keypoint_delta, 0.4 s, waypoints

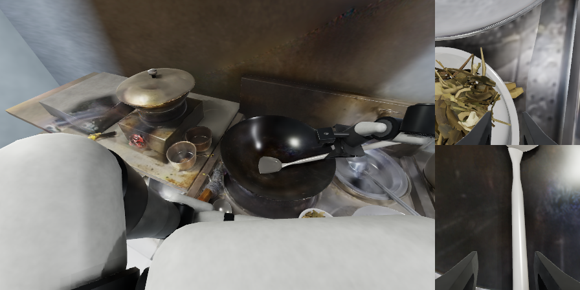R 367 439 370, -22 94 26, 3 -26 96, 39. L 325 590 103, 60 80 -5, -26 13 -96, 21. Base. Camera 678, -2 73 68, 100 3 0

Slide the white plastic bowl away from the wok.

R500500500500501496500499505 L487437493501499496504497504 B500500500
